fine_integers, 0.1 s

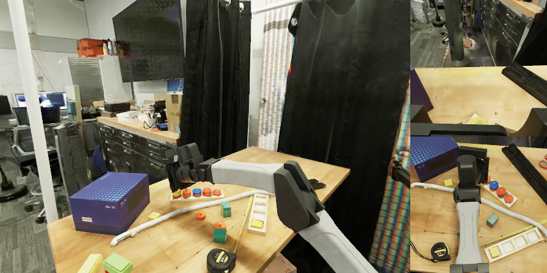R 669 42 63, 91 -14 -39, -13 -99 6, 46. Camera 66 440 447, 71 -66 -25, -69 -73 -4
66912,4188,6267,25209,-1203,16608,4625

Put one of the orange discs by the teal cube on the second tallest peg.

66851,4211,6690,25178,-1289,16720,4601
